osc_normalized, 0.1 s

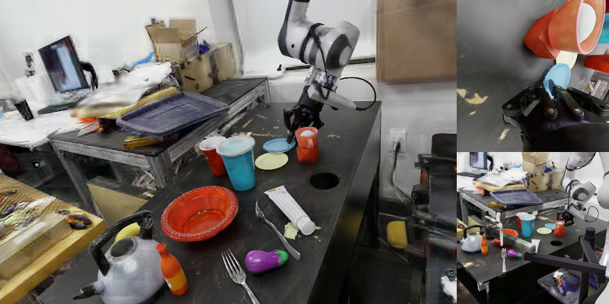R 540 -209 21, 42 36 -83, 66 52 55, 18. Camera 232 537 441, 53 -71 -46, -84 -49 -22

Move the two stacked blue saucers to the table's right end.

[0.002, 0.002, -0.007, 0.000, 0.000, 0.000, 0.56]
